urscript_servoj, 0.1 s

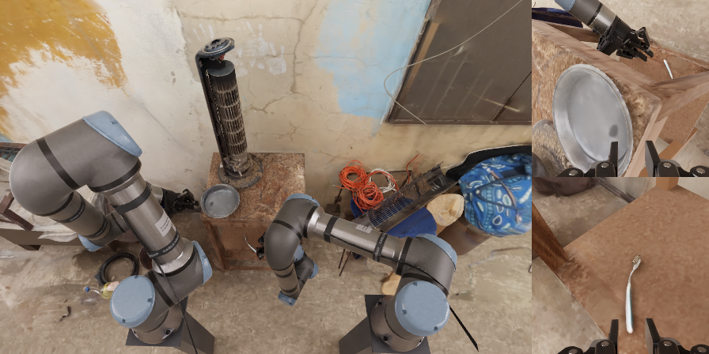R joints -29 -194 -87 49 86 13, 418 81 -357, 37 51 -78, 74 -67 -9, 26. L joints -50 -113 -144 -26 53 203, 425 330 54, 25 -58 -77, -27 72 -63, 27. Camera -184 -5 1149, 56 4 -83, 3 -100 -3
servoj([-0.5051, -3.3782, -1.5108, 0.8531, 1.4987, 0.2268]) # right
rq_move(179) # right
servoj([-0.8727, -1.9808, -2.5054, -0.4507, 0.9170, 3.5388]) # left
rq_move(177) # left

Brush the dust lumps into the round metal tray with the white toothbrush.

rq_move(180) # right
servoj([-0.7906, -1.8192, -2.4945, -0.6828, 0.9377, 3.6382]) # left
rq_move(125) # left
